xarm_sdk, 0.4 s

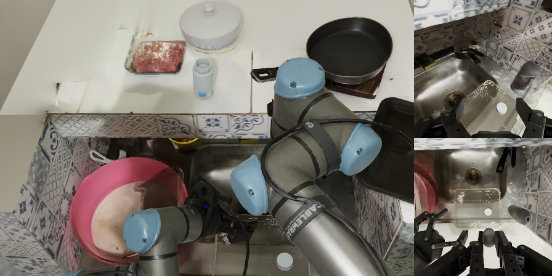R 533 -41 371, 3 1 -100, 0 -100 -1, 22. L 528 53 240, 50 -60 -63, -71 -70 11, 87. Camera 19 8 1169, 61 13 -78, 9 -99 -9
right.set_servo_cartesian([533.5, -40.8, 371.0, -179.4, -1.8, 0.0])
right.set_gripper_position(210)
left.set_servo_cartesian([528.3, 53.2, 240.0, 170.5, -50.6, -38.1])
left.set_gripper_position(843)

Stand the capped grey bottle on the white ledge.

right.set_servo_cartesian([533.4, -40.8, 370.9, -179.5, -1.7, 0.0])
right.set_gripper_position(0)
left.set_servo_cartesian([531.2, -38.6, 192.3, 175.7, -57.2, -49.9])
left.set_gripper_position(850)
